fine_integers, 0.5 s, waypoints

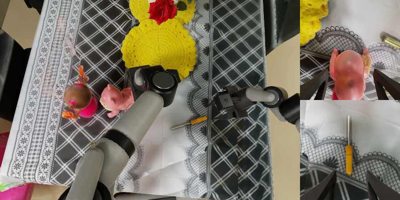R 509 -167 71, -12 63 -77, 98 18 -1, 42. L 592 64 87, -1 13 -99, -99 -15 0, 64. Base. Camera 359 96 804, 28 -8 -96, -11 -99 5
50943,-16690,7082,-16304,-19522,-5796,4189,59198,6410,8683,-23159,19879,1424,6414,0,0,0

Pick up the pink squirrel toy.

50945,-16691,7073,-16316,-19509,-5783,4151,59257,6409,8536,-23153,19883,1449,0,-5,12,-4
